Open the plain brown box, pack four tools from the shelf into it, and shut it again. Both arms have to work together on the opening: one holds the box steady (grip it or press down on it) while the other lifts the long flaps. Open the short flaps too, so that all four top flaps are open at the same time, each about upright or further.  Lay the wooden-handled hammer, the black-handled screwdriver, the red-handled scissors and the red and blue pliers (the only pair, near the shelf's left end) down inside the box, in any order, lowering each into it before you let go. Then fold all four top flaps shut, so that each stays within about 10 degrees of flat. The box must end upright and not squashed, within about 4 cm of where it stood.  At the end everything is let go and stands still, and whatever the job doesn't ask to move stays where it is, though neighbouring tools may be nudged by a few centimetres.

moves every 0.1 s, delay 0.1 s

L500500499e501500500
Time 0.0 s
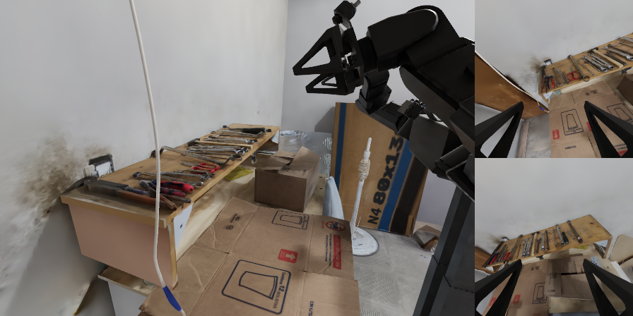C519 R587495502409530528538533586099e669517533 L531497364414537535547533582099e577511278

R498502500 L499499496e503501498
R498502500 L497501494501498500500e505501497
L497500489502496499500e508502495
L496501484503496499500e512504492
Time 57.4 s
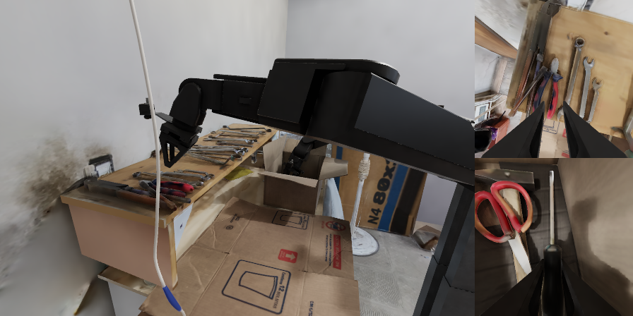C519 R561622514458588477421478558027e645540535 L460544376459591505512500599029e543499330

R503504500 L499497499
R502503500 L499497498
L499497500
L500499500
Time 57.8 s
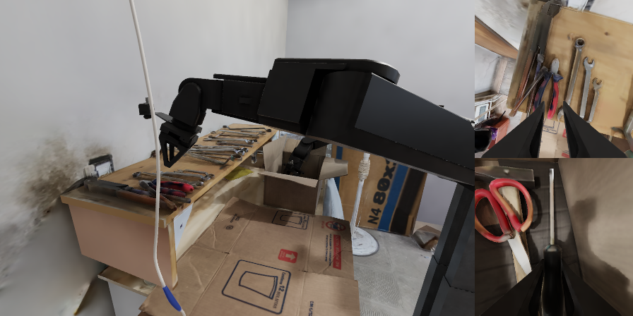C519 R561623514459588477421478558027e645540535 L460544376459591505512500599029e543498330

hold
hold
R500501500500500499522 L498511502500502500500
R500500500500500499522 L495522503
R499500499500500500520 L495531503500502499500
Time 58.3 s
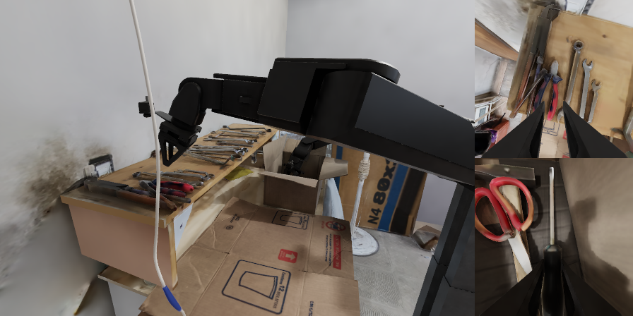C519 R562623514459588477421478558035e645540535 L459544377457590506513500599029e543499330

L495539502500503497500
R500487499 L497535501
R500476499 L499531498
R499460499 L501524497
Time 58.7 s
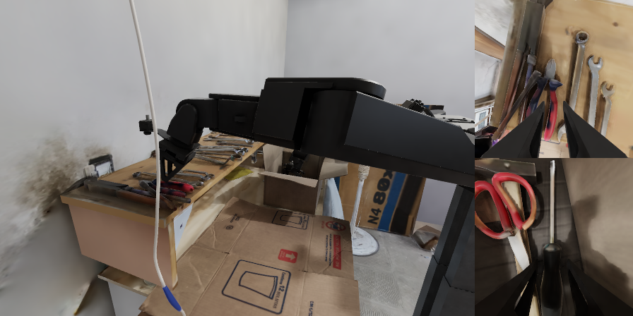C519 R562623514461589478421480557046e645539535 L457555378457590506516501599029e541504331

R498447500 L503520499
R499439501500500503500 L504513500
R499436500500500503500 L504510500
R498434500500500504500 L504509499501500498471
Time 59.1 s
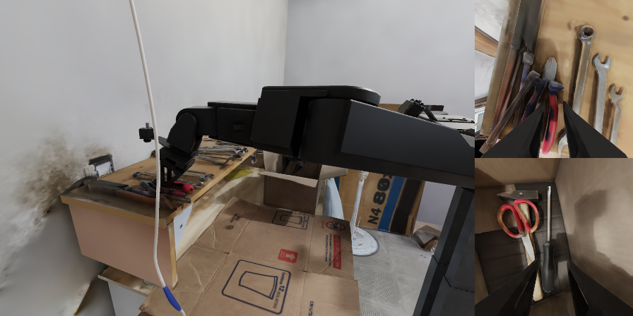C519 R562606514463590478420481558046e648533535 L456558378457590506516502599029e540506331

R500435500500500503500 L504509499501500498471
R501436501 L504509500501500498484
R500435501500499503500 L504509500501500498485
R500436502500500503500 L504509500501501498485
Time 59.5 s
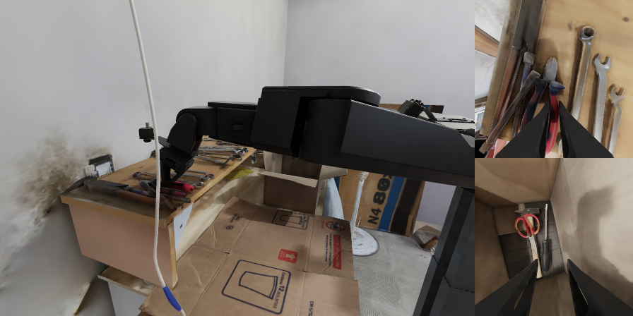C519 R562582513463590477420482557046e652524535 L456558378456590506515501599016e540506331

R499437504501501503500 L504509500
R499461505501501503500 L504504505
R499485504 L505499510
R501500502 L505492511
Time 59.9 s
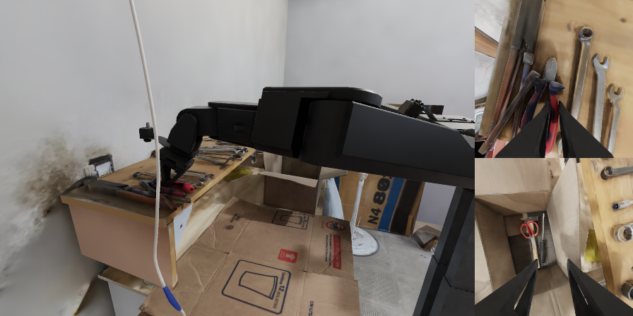C519 R562562513459588477421478557046e655517534 L457558378456590507516500599016e540506330

R501502502 L503486508
R501501502 L504474507
R501501502 L504464505
R501501502 L503453504501500503490
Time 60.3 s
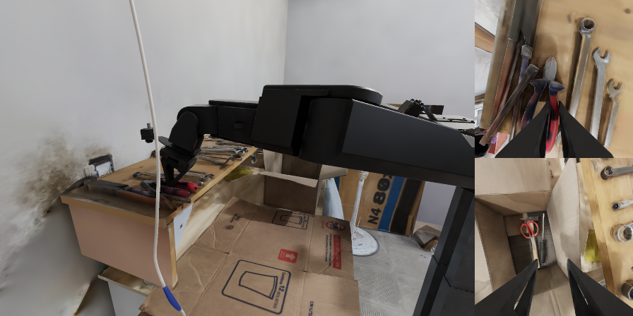C519 R562562513459588477421478557046e655517533 L459558378460592506515500599015e540506331

L503449504501500504490
L501463505501500504490
L498477505501500504490
L498487505
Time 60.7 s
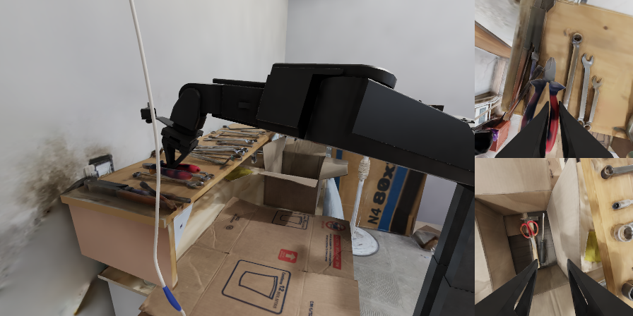C519 R562562513459588477421478557046e655517534 L461546378460591507515500599015e543500330

L498488505
L498488505
L498488505
L499488504
L498490502
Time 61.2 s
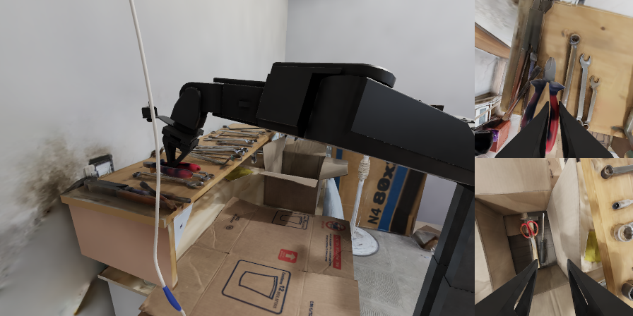C519 R562562513459588477421478557046e655517534 L461545379459591507516500599015e543499330

L498494499
L498498499
L499498499
hold
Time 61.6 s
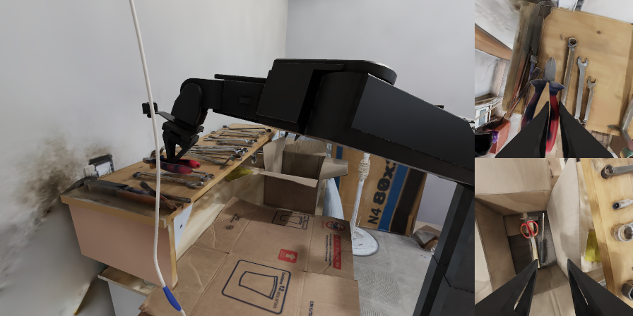C519 R562562513459588477421478557046e655518534 L461544379458591507516500599015e543499331

hold
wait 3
R523498512496506505489 L521500515499508500490
R546495525492513510489 L543499530499515500490
R565495534490516511481 L561500543499522499490
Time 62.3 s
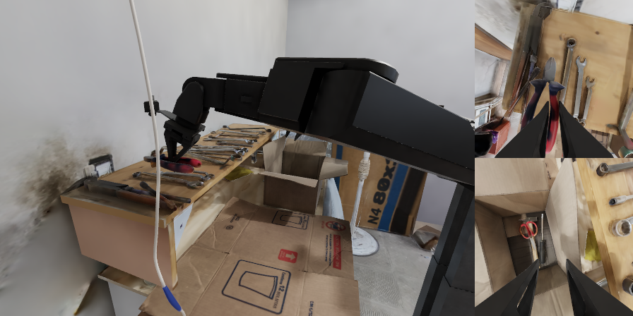C519 R566562517455586476425477562039e661519533 L464543382458590508519501598015e544498330

R563493529491514512488 L564502542500523498490
R557492522492512513482 L562504536500521498490
R557492522492513512489 L561503535500521498490
R560497526491515512482 L563502537500521498490
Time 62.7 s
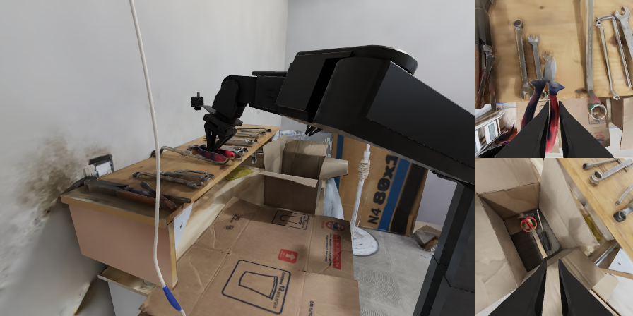C519 R590561531436574477445477580015e693526529 L485542399461591517546502589015e546495327

R557500524490515513488 L562501538500521498490e504491502
R557511520490516513500 L563500539500522498490e503491507
R557520519490518513500 L564500541499522499490
R555528515488518513500 L566502543499522499490
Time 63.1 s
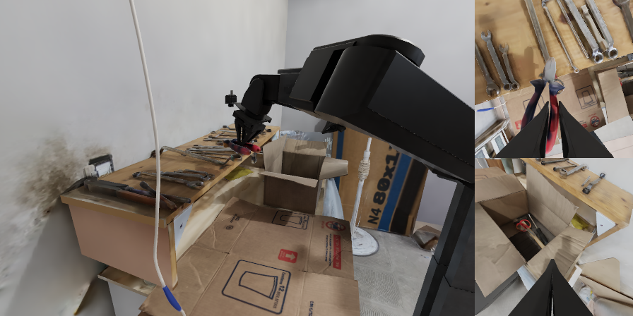C519 R612562542419556485469481593000e716533516 L506542413468591527567501575015e547492329

R551530512488517514500 L565502541499522499490
R535533510490516513500 L565501540499522499490
R523536511491515511500 L564500539499522499490
R505538506492511509500e503516496 L562504540499522498490e493504532
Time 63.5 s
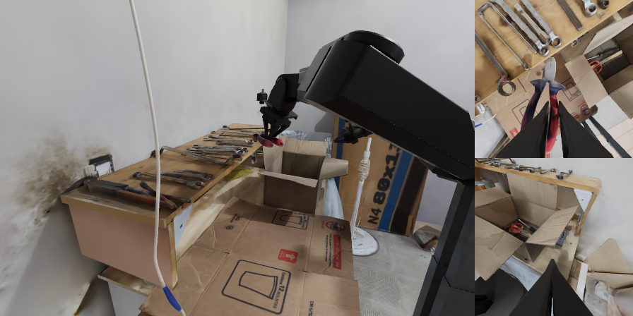C519 R630576548408539498495492600000e730540504 L528541430477591534584502554015e546490338

R495540506493510508500e495513505 L559506540499521498490e492508536
R494525500496504504500 L552516543499521498490
R496508499 L546523543498520499490
R497494502 L537527547499519500490
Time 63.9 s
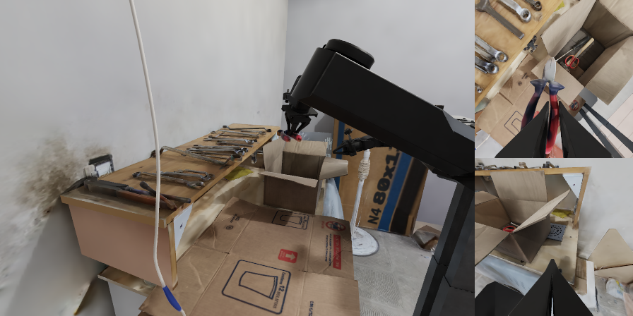C519 R630589549406533505506501600000e730544504 L550543447489592537596501528015e545490353

R497494502 L528527550501518500490
R497494502e498493503 L520531553501516500490
R497494502e497491504 L517535553500515500490
R498497500 L514539549499513500490
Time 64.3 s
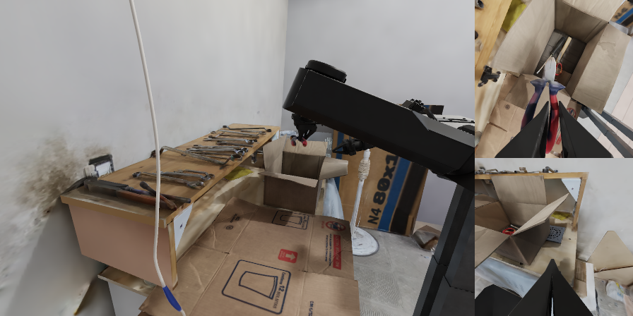C519 R630588550405531506507500600000e730544504 L564553467500592539600500500015e544496373

R497498499 L512542544500512500490
R498497500 L507546534500509500490
R498498499 L503550526500506500490
R498499499e497488504 L500556515499503500490
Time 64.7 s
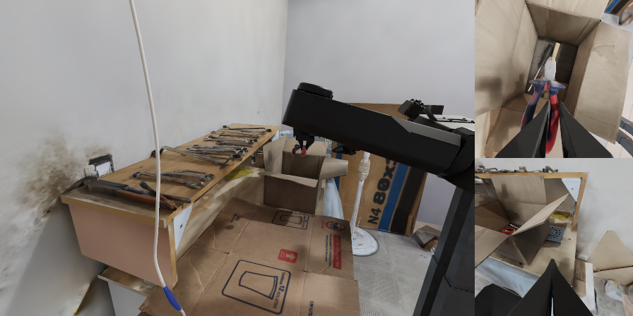C519 R629588550405531506506500600000e729543504 L570569483507592539598500482015e546507390

Re497487505 L499560508499501500490
R500502498 L498563502
L498564499
L499561498
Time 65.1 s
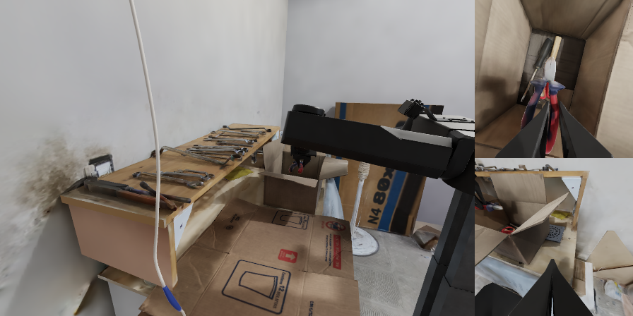C519 R629588550405532506506500600000e728540506 L570590486508592539598499481015e546519397

L500558498
Re497489503 L501548499
Re496487504 L500540499e499534503
R499502497 L500531500e499530501
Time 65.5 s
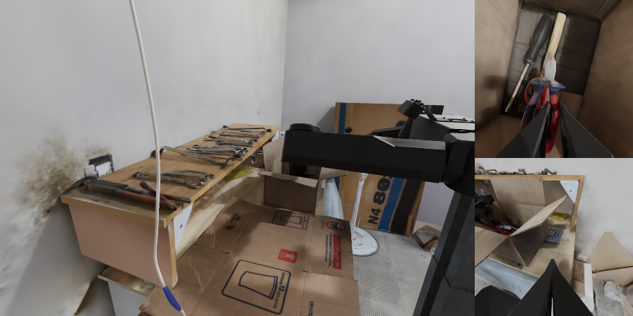C519 R630588551405531507507499600000e728539506 L570610486508592538598500481015e546531401

R497499498 L501527499
R498498499 L501515500
L500508500
L501504500501502502514
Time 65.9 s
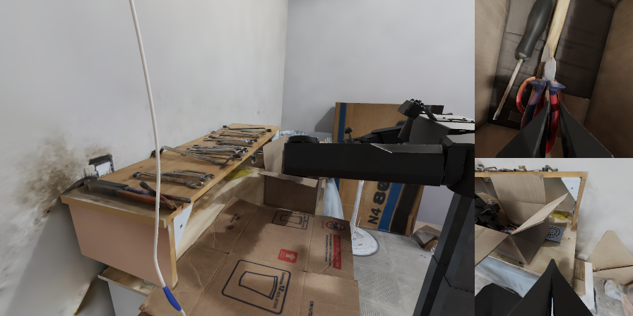C519 R630588550405531506507500600000e728537506 L570618486508592537598498482015e546538401

L502504500501502501513
L503504499500502501511
L502505498
L502503499
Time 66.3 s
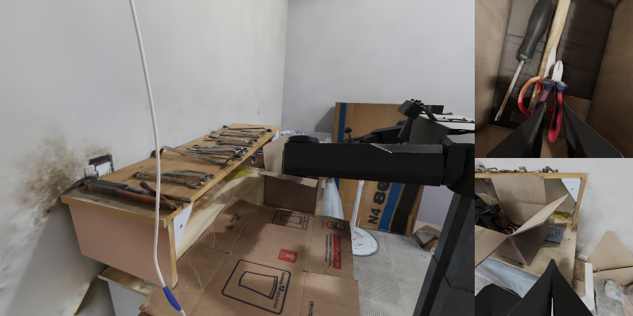C519 R629588550405531506506500600000e727537507 L569618486508592538598500481026e546538401

L503503499
L503503499
L503503499
L503503499
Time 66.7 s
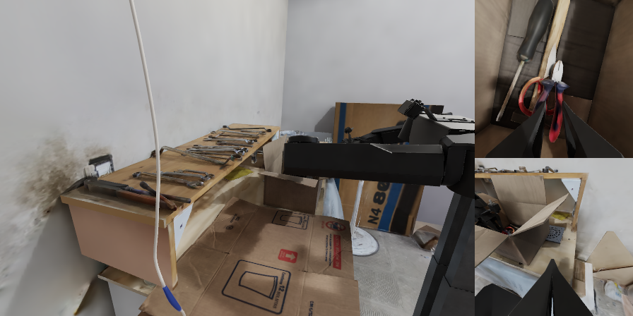C519 R629588550405531506506500600000e727537507 L569618486507592538598500480026e546539401

L502487499
L501472499
Re497491503 L501450500
Re496489504 L498433501
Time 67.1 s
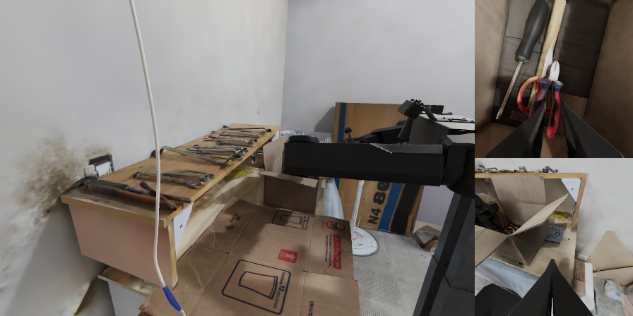C519 R629587550405530507507500600000e727536507 L571614486507593537598501479026e545536401

R500502499 L499427498502499498500e494461483
L496430493502498497500e493463478
L491440482504498495500
L486447475507499497500
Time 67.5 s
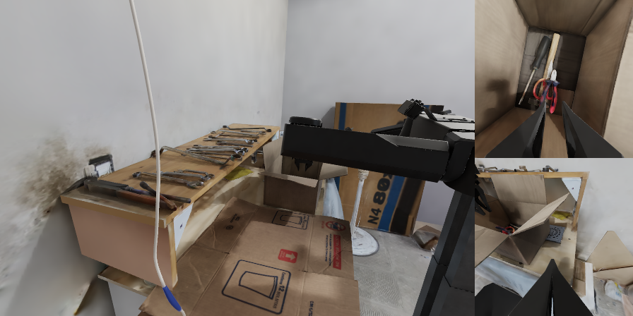C519 R629588550405531506506500600000e726534508 L572592487507592539598501478026e544525397

Re496491503 L482462458510499495492
Re496489503 L480472448513499494492
R500503498 L477482436515500494488
L476487433517500494493
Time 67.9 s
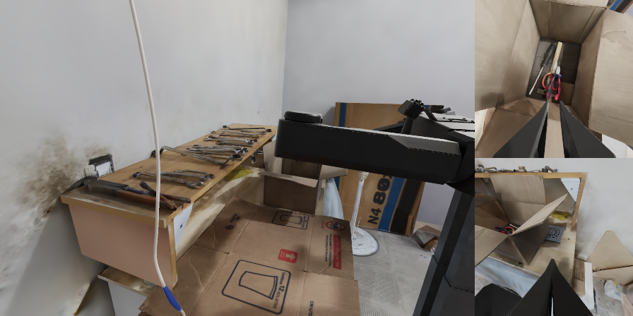C519 R630588550405531506507500600000e726532508 L563575472511583554598501479016e536520373

L476493431517500495492
L476494431517500495500
Re496491504 L477501437520500495492
Re495490504 L476510441521499495500
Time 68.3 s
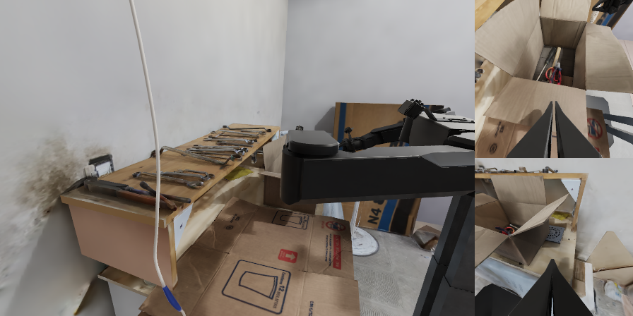C519 R629587550405530507507499600000e725532508 L554572448517565574597501477002e534528338

R500502499 L480533447522498493500
L481544453524498493500
L487534470512497493500
L482515486501494497500
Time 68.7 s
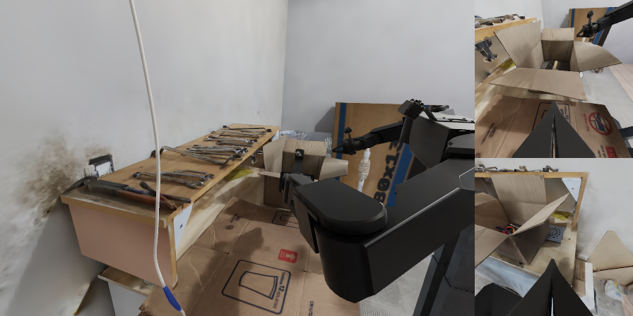C519 R629588550405531506506500600000e724530509 L551584430524536590597500474000e540542314

L488492498501497501500
L492492499
L493492499
L493492499
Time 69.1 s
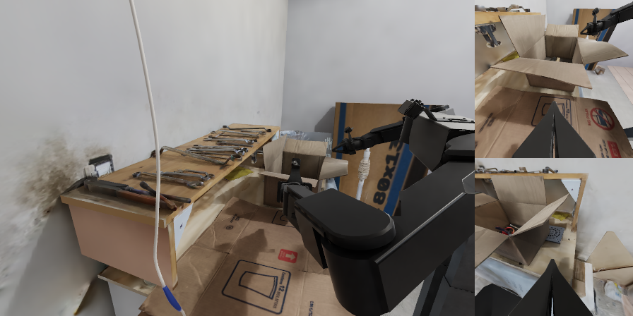C519 R629587550405531506506500600000e724529509 L549587428522535591597499477000e541545312

L495494500
L496497499
L497499499
L497499499
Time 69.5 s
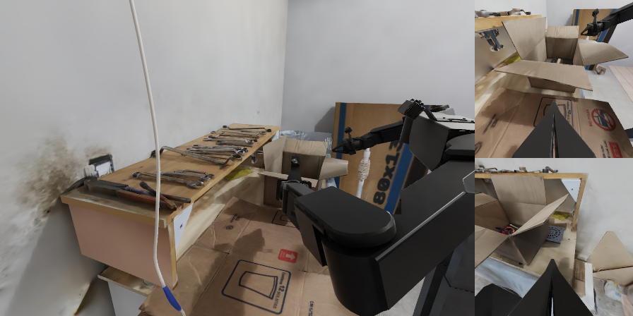C519 R629588550405531506506500600000e724529509 L548585429521535591597500477000e541544312

L497499499
L498499499
L498500499
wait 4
R486503500 L502506509
R471505501 L502512518
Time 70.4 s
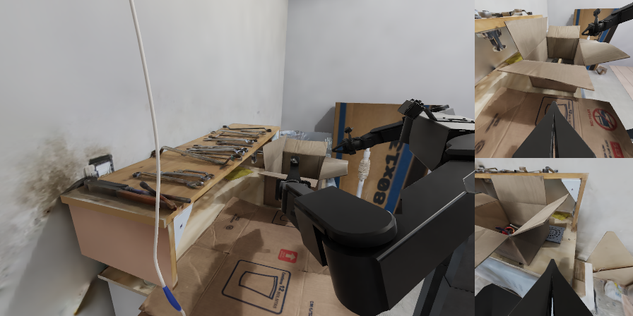C519 R629587551405531507508499600000e723529510 L547585428520535592598501479000e541544312

R461507495 L505517525
R462509492 L512520530500503499500
R471496491499499498500e483494512 L513522528500504500500
R477483487499498497500e494492503 L509524526
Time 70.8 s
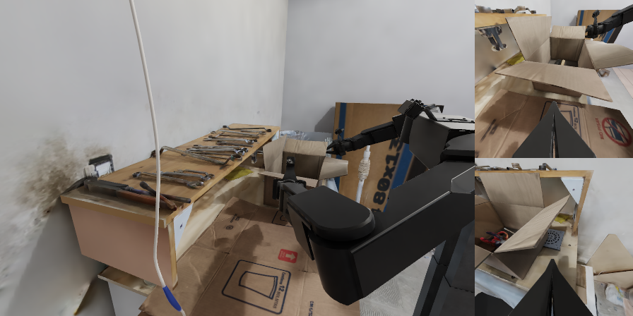C519 R616589552405531508508499600000e716529516 L546588436519533592598499480000e538547318

R484467480500498493500 L507519517498502502500
R488459477499499490500 L508512508499502502500
R486453466500498493500 L509489506499503502500
R486461463501500492500 L511471509499503502500
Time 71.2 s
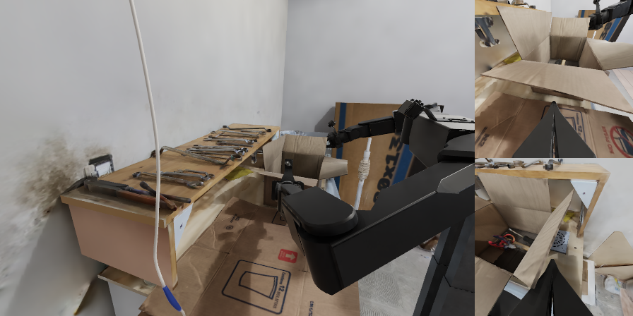C519 R608578545411545506507500600000e716527516 L546592441519534592598498481000e537549324

R482474454500499490500 L515455516498503502500
R477481448500498489500 L521449522496504503500
R470495449499497486500 L529458530490506504500
R461503449499495485500 L533465536486506505500
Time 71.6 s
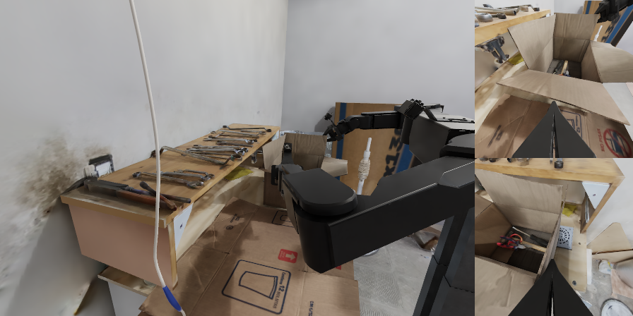C519 R604571535420558511514500599000e718526515 L544580444515542590599499484000e536542325

R462517459498496485500 L538474542487507504500
R466526465498496485500 L541485542489508503500
R474538478498498488500 L537501538483506503500
R476544485499498494500 L534512536477505503500
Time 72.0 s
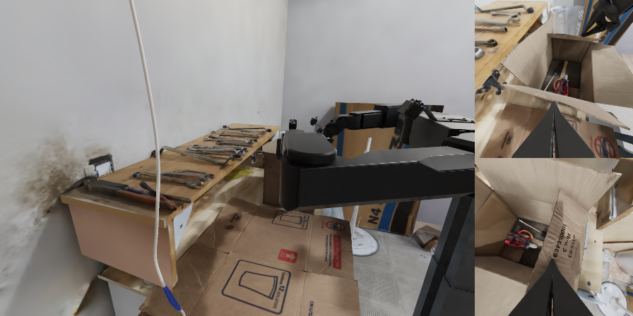C519 R588577519435575508512500599000e696527528 L550565459512559580599502484000e533528345

R492533496500500495500 L535524538483506502500
R500515502500500496500 L532534538490505501500
R493481506500506496500 L522538533495502500500e506510548
R485459506499510492500 L516539531e506515542
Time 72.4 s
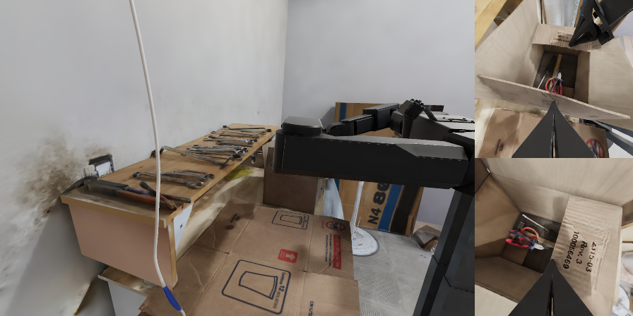C519 R585587514442581506511501599000e683528532 L561571472514573567598501479000e534523366

R469440497500507495500 L514548523
R467441498500508495500 L514553518
R464453503499509495500 L509538510
R460459506499508496500 L507518505
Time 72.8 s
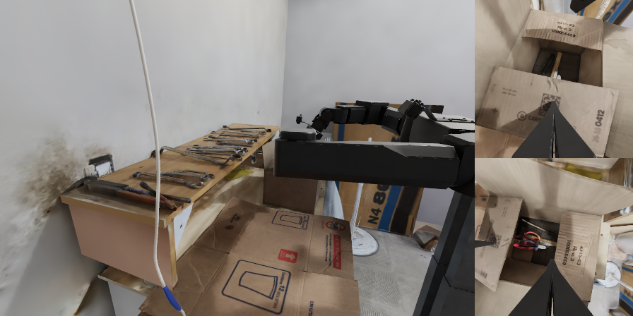C519 R577570513454588510523501597000e670524534 L564586480515574565598498480000e535529376

R453471509499508496500 L506491484507504501500
R448477512499508496500 L507478465514507499500
R445485514499508495500 L509474447516508497500
R443488517499508496500 L509478445516507497500
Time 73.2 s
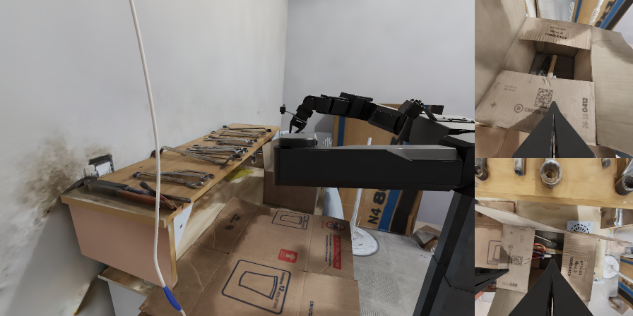C519 R559559513461591511530501595000e648518533 L565582473520566573597497476000e533532367

R444490518499509496500e446477480 L526489448516509497500
R444490519499509495500e447474475 L534496448515509497500
R465490518502507497500 L540507449514509496500
R487493515500506500500 L542512451515509496500
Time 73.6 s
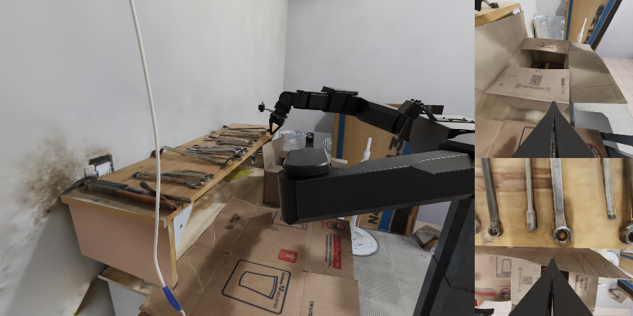C519 R537556514468594512536500593000e628511526 L569576454528546584595497469000e532537342

R504498514500504500500 L547524460513509496500
R505499513500503500500e506489499 L548532467510508496500e507536482
R505498513500503500500e506487498 L552539478509508496500e506541498
R505495516502504500500 L552542483509507497500
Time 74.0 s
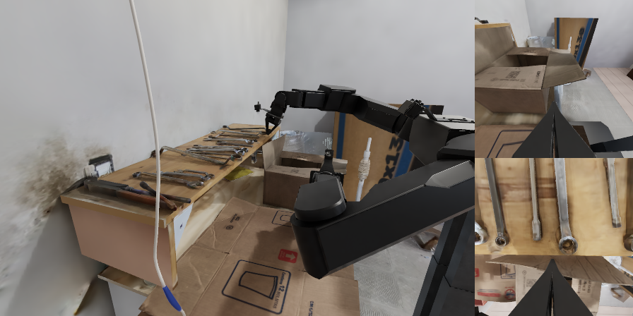C519 R535557514469595511537501593000e625509524 L583584441537527589592500462000e535550330

R502497510 L537529490504505497500
R501500504 L523511495501504499500
L510495500503503502500
L510494500503503502500
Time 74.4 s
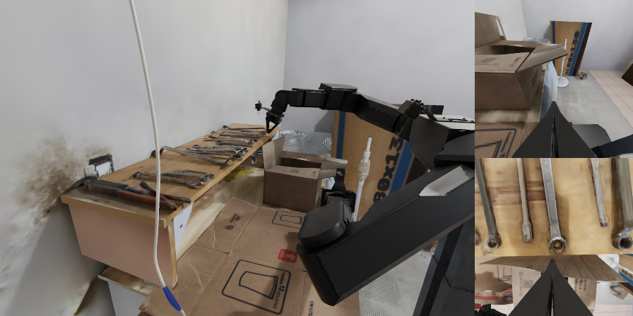C519 R536556517469594513539500592000e626507524 L592595437539523589592496460000e537560330

L510494500503503502500
L510494500503503502500
L508496501502503502500
L506497501
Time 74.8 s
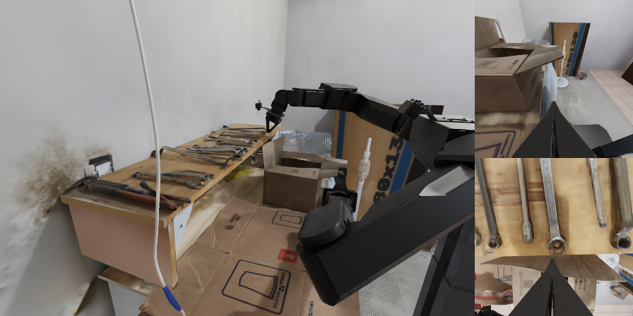C519 R536555517469594513539500592000e626507524 L593594437540522589591498459000e537560330

L503498501
hold
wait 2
R500511503 L506502513
R501521505 L512504525
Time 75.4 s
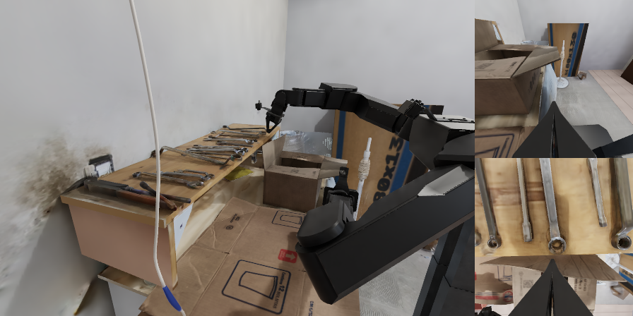C519 R536555517468594513539500592000e626507524 L594594438541522589591499458000e537561332

R503529505 L518506533
R503535503 L514511533
R502524499 L508512529
R502517498 L507509526
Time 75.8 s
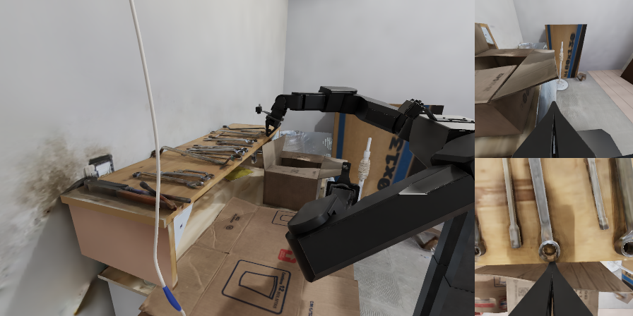C519 R536560520467593514540501591000e627510525 L601593449543521588590501456000e536565345

R517517490 L501501515
R533518483 L497496507
R545520478500497497500 L492491502498498498500
R543518473500495498500e527502509 L493486502
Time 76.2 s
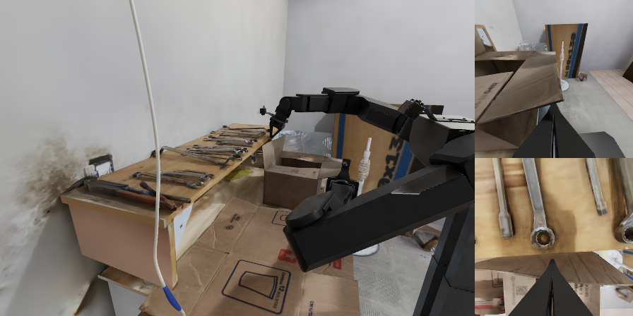C519 R543563520467593515543501590000e632511527 L602592455542521588590503456000e536567352

R537522469500494499500e520506507 L492481502498499497500
R535529472501495498500 L492480502498499497500
R530535475503495504500 L488481503498499498500
R527541477505495509500 L486482504498500497500
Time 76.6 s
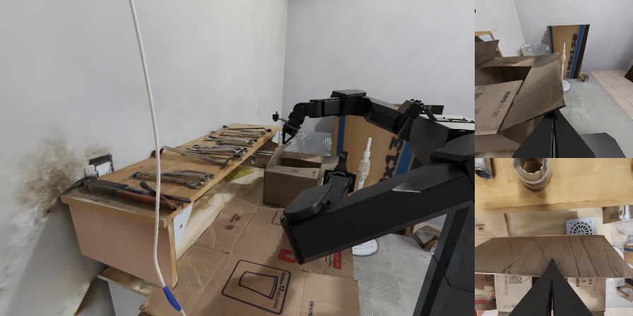C519 R555569514464592517543500590000e641514531 L599585456541521589590503457000e535562352

R525552478502495504500 L478485508495499499500
R519547479500495501500 L467487512493497501500
R507524486500497501500 L460484524489496503500
R505509489499497500500 L459482532486495504500e495452521
